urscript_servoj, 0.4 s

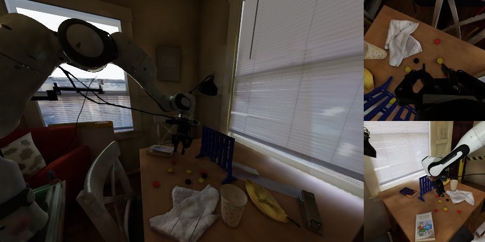R joints -10 37 5 -91 -14 104 -4, 575 -109 134, -42 -15 -90, -12 99 -11, 56. Camera 196 -511 453, 69 69 -24, 71 -71 0
servoj([-0.1776, 0.6428, 0.0843, -1.5885, -0.2528, 1.8193, -0.0704])
rq_move(93)

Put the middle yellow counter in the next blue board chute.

servoj([-0.0858, 0.9911, 0.0811, -1.1786, -0.2947, 1.4228, -0.1921])
rq_move(92)
